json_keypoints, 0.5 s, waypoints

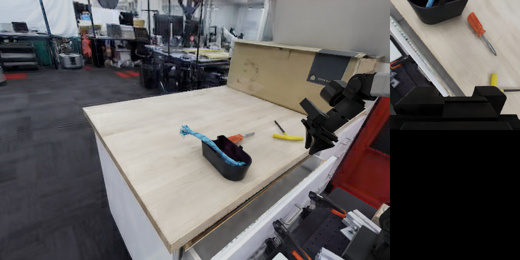R 283 -109 54, 38 26 -89, 79 -59 17, 26. Camera 98 558 393, 69 -55 -48, -59 -80 8
{"arm": {"points": [237.0, -140.7, 160.7, 264.5, -95.7, 50.5, 301.2, -122.9, 58.3]}}

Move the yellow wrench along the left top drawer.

{"arm": {"points": [342.8, -258.0, 155.9, 377.8, -197.2, 55.7, 410.3, -230.9, 57.5]}}
